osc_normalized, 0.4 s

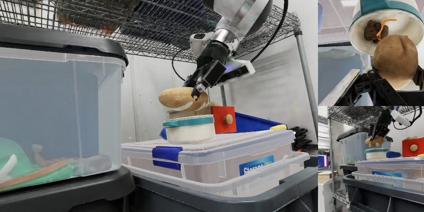R 645 44 364, 6 66 -75, -100 8 -2, 50. Camera 267 334 291, 87 -47 13, -46 -88 -9

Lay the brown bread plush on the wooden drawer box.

[-0.005, -0.002, 0.002, 0.000, 0.000, 0.000, 0.77]
